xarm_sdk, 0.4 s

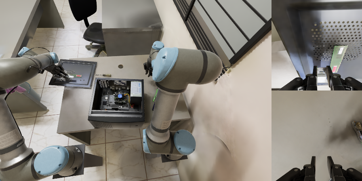R 580 -258 101, 0 6 -100, -85 -53 -3, 27. L 653 438 55, -10 -57 -82, 98 -17 0, 21. Camera -59 -14 980, 48 -12 -87, -13 -99 6
right.set_servo_cartesian([580.2, -258.0, 101.2, -178.1, 2.6, -58.2])
right.set_gripper_position(260)
left.set_servo_cartesian([653.3, 438.2, 55.2, 179.8, 35.1, 79.9])
left.set_gripper_position(207)

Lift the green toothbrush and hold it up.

right.set_servo_cartesian([514.4, -315.9, 67.4, -178.7, 0.4, -40.2])
right.set_gripper_position(264)
left.set_servo_cartesian([653.1, 438.2, 55.1, 179.8, 35.1, 79.9])
left.set_gripper_position(1)
